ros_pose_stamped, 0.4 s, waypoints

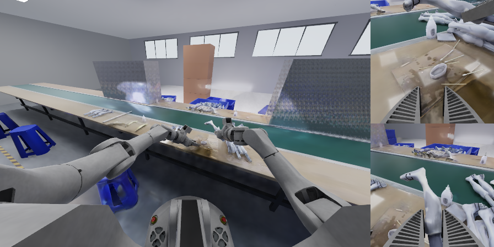R 493 -225 122, 87 3 -50, 3 -100 0, 34. L 484 -64 25, 47 -64 -61, -81 -59 0, 43. Base. Camera -242 26 583, 89 0 -46, 0 -100 0
right_pose: {position: {x: 0.4930, y: -0.2249, z: 0.1223}, orientation: {x: -0.866, y: -0.013, z: -0.500, w: 0.008}}
right_gripper: {position: 0.0340}
left_pose: {position: {x: 0.4841, y: -0.0637, z: 0.0252}, orientation: {x: 0.800, y: -0.406, z: 0.394, w: 0.198}}
left_gripper: {position: 0.0429}
base: {forward: 0.0000, left: 0.0000, turn_left: 0.000}

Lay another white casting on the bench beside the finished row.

right_pose: {position: {x: 0.4933, y: -0.2251, z: 0.1221}, orientation: {x: -0.866, y: -0.013, z: -0.500, w: 0.007}}
right_gripper: {position: 0.0000}
left_pose: {position: {x: 0.4896, y: -0.0595, z: 0.0571}, orientation: {x: 0.807, y: -0.386, z: 0.403, w: 0.193}}
left_gripper: {position: 0.0441}
base: {forward: -0.0001, left: -0.0001, turn_left: 0.000}
